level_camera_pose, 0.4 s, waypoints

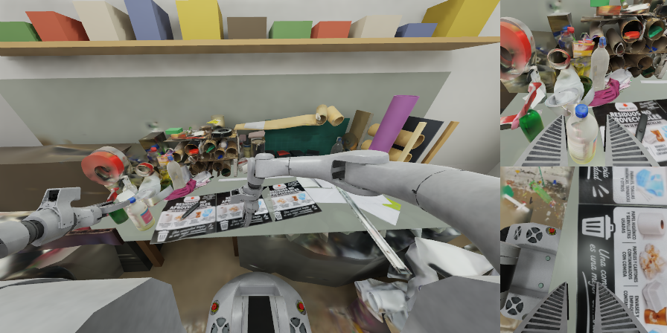R -36 613 475, -19 98 -1, -21 -3 98, 39. L -555 422 421, -6 50 86, 100 0 7, 59. Base. Camera 651, -1 51 86, 100 2 0
R491653369481598499479497598039 L361605355494550586600500507059 B500500500

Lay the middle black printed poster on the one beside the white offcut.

R491658368481598499479497598040 L361605355494550586600500507060
